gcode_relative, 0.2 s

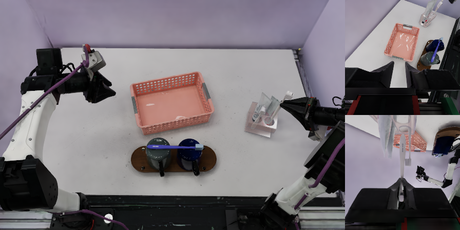R 307 -353 222, 46 72 -52, -87 47 -12, 8. L 351 204 265, 43 -80 -41, -88 -48 0, 34. Camera -167 0 952, 52 1 -86, 0 -100 -1

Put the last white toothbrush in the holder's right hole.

T1 G91 G1 X0.1 Y0.7 Z-7.3 A0.2 B0.0 C0.0 S0.0
